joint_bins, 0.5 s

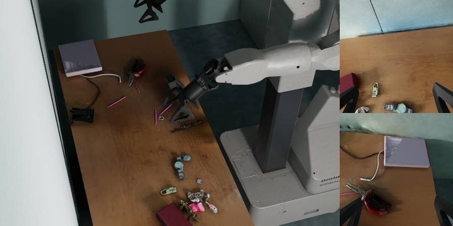R joints 12 -10 -4 101 0 -40 1, 547 -337 276, 76 -13 -64, -2 -99 17, 89. L joints -6 8 -1 -97 0 40 0, 591 269 281, 77 5 -63, -3 -99 -12, 89. Torso joints -38. Base. Camera 943 1499 1544, -20 -68 -70, -96 28 0

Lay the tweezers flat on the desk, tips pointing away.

142 124 116 136 124 132 131 252 128 128 128 128 128 128 128 252 128 142 141 134
